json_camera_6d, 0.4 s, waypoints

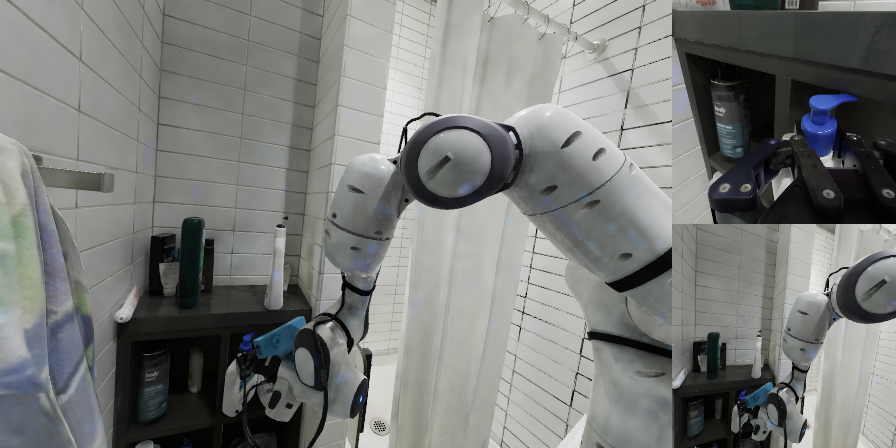R -240 330 647, -83 2 56, 56 -4 83, 30. Camera 583, 10 -99 -7
{"arm": {"position": [-0.240, 0.330, 0.647], "rotation": [-0.042, -0.999, -0.021, 0.556, -0.041, 0.830], "gripper": 0.030}}

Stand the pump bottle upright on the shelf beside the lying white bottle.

{"arm": {"position": [-0.250, 0.336, 0.675], "rotation": [-0.045, -0.999, 0.019, 0.525, -0.007, 0.851], "gripper": 0.000}}
